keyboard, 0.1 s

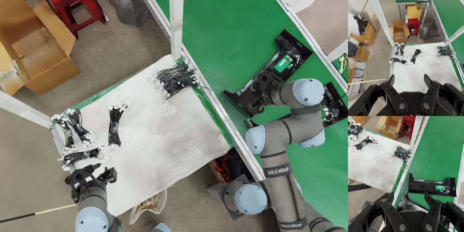R 318 1032 318, -19 95 25, 62 -8 78, 88. L -268 986 22, -23 88 41, 88 1 48, 87. Camera 1421, 0 97 23, 100 0 0

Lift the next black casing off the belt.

R> d24 f12 w4 k1 q4 l2
